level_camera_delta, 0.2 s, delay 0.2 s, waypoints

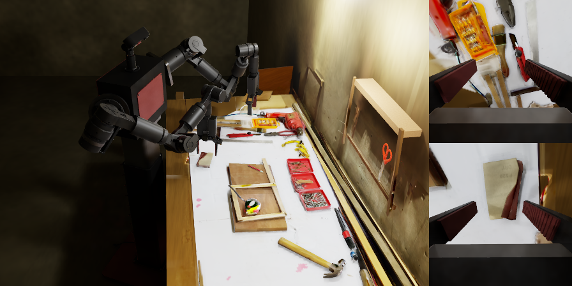R -37 1230 1700, 0 100 1, -98 0 19, 85. L 207 1145 1986, 1 100 -3, -34 -2 -94, 86. Camera 1265, 0 56 83, 100 0 0

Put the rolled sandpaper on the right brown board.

R493524503499499500501
